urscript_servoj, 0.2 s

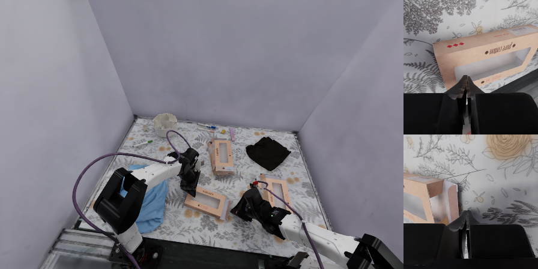R joints 42 78 27 -3 1 61, 204 -85 16, 46 38 -80, -19 -84 -51, 0. L joints -27 101 65 -44 20 -16, 248 105 47, 0 -38 -93, -21 -91 37, 0. Camera -42 64 805, 66 4 -75, 10 -99 3
servoj([0.7299, 1.3539, 0.4708, -0.0462, 0.0213, 1.0575]) # right
rq_move(255) # right
servoj([-0.4718, 1.7576, 1.1359, -0.7715, 0.3420, -0.2814]) # left
rq_move(255) # left

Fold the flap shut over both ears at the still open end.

servoj([0.7336, 1.3232, 0.5070, -0.1164, 0.0407, 1.0679]) # right
servoj([-0.4704, 1.7638, 1.1174, -0.7644, 0.3009, -0.2722]) # left
